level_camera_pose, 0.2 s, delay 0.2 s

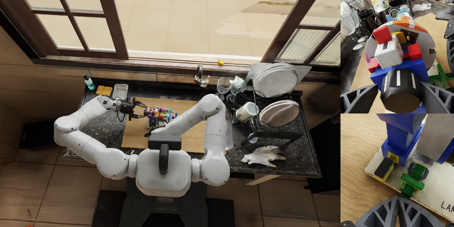R -86 1158 488, -19 81 55, 95 0 32, 0. L -145 1089 589, 93 36 -2, -16 35 -92, 55. Camera 1209, 1 88 47, 100 -1 0
R479790372481581555595500532000 L464772397593536498484535408055

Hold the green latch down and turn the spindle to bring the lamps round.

L464773396592538493483525405056
